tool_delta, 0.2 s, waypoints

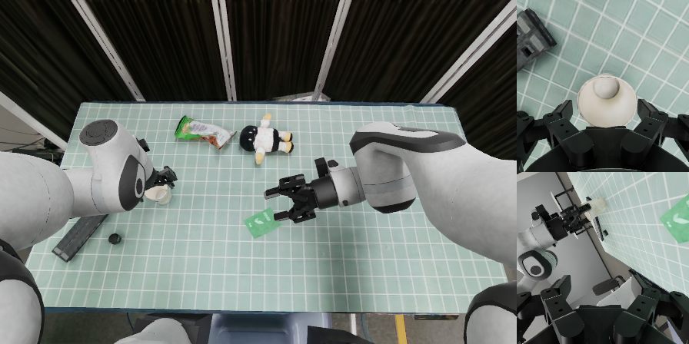R 39 674 194, -95 27 -18, 32 85 -42, 78. L -297 779 268, 0 100 -2, 89 1 45, 85. Camera 852, 0 92 39, 100 0 0

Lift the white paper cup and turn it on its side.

R500500500500500500500 L506503517499502500499
